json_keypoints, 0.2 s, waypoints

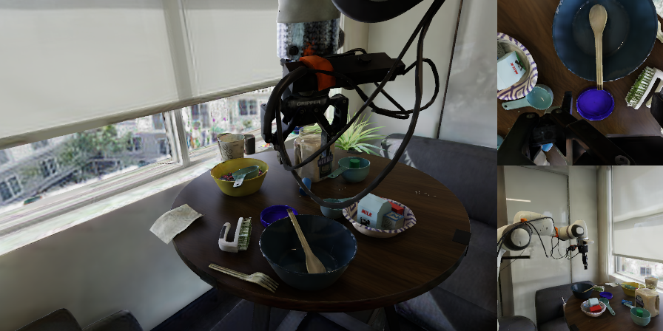R 592 227 219, 9 -6 -99, 51 86 -1, 79. Camera 298 622 412, 69 -62 -38, -69 -72 -8
{"arm": {"points": [580.4, 234.0, 338.2, 566.3, 184.1, 219.3, 617.0, 269.0, 218.7]}}

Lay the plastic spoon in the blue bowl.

{"arm": {"points": [588.3, 238.6, 338.5, 566.9, 188.8, 218.6, 619.9, 282.9, 218.6]}}
